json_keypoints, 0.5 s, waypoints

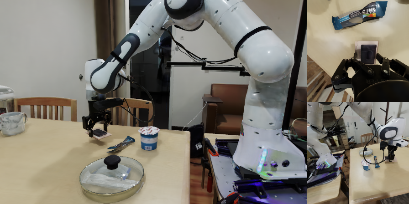R 641 -163 45, 0 -1 -100, 50 86 -1, 77. Camera 257 614 399, 15 -96 -23, -99 -16 2
{"arm": {"points": [640.7, -162.6, 165.4, 616.2, -205.4, 45.7, 665.0, -121.4, 45.1]}}

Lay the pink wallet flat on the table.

{"arm": {"points": [686.9, -35.5, 167.3, 672.3, -61.1, 47.5, 701.0, -11.4, 47.1]}}
